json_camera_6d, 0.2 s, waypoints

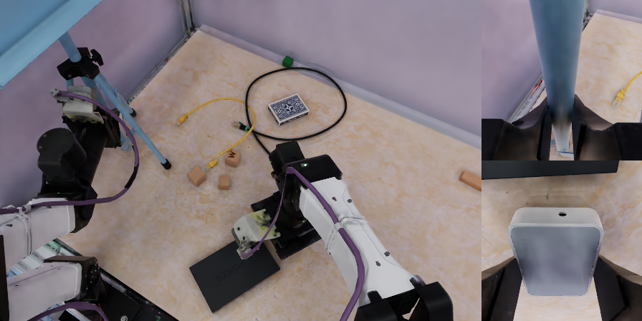R 116 142 755, -11 53 84, -47 -77 43, 70. L -281 -106 752, 8 -84 53, 100 7 -3, 18. Camera 762, 0 -48 -88
{"right": {"position": [0.116, 0.142, 0.755], "rotation": [-0.877, 0.343, -0.337, -0.467, -0.775, 0.426], "gripper": 0.070}, "left": {"position": [-0.281, -0.106, 0.752], "rotation": [0.009, -0.531, -0.848, 0.997, 0.069, -0.033], "gripper": 0.018}}

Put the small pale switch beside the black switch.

{"right": {"position": [0.117, 0.149, 0.765], "rotation": [-0.863, 0.365, -0.350, -0.493, -0.762, 0.420], "gripper": 0.030}, "left": {"position": [-0.281, -0.104, 0.755], "rotation": [0.000, -0.526, -0.851, 0.998, 0.060, -0.037], "gripper": 0.000}}
